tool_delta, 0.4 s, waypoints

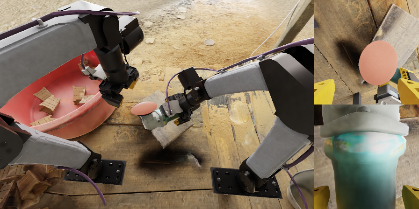R 45 555 333, -52 85 9, -39 -32 86, 74. L -122 370 298, -2 100 7, 43 -6 90, 65. Camera 751, -3 82 57, 100 4 0

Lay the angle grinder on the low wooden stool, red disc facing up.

R503527532487502478460 L483491515508496478499
